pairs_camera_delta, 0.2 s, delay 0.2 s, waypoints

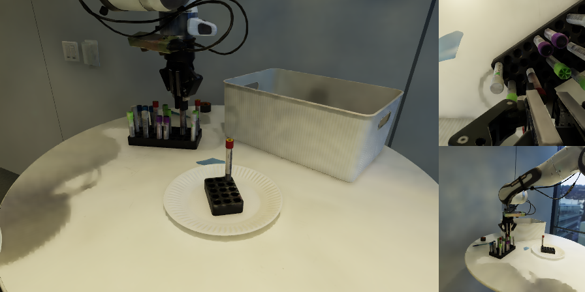R -98 -107 766, -2 90 44, -76 -30 58, 16. Camera 346, 3 -90 -44

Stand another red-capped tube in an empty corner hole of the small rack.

position x=+1 y=-45 z=-27 rotation rx=-0.2 ry=-0.1 rz=+0.1 grip=-16
